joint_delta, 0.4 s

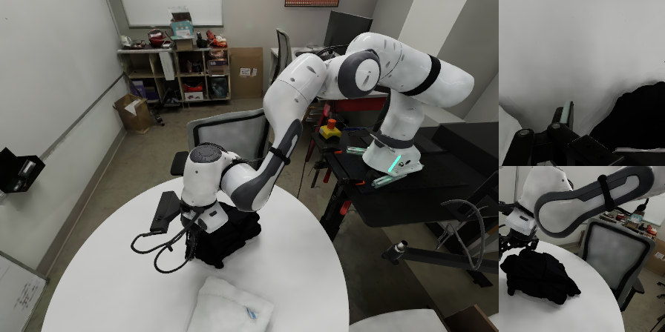R joints 3 72 22 -64 -31 146 -145, 771 259 85, 25 10 -96, -1 -99 -10, 88. Camera 641 609 694, -10 -76 -65, -99 12 1

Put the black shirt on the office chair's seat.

R506523500528501496495500
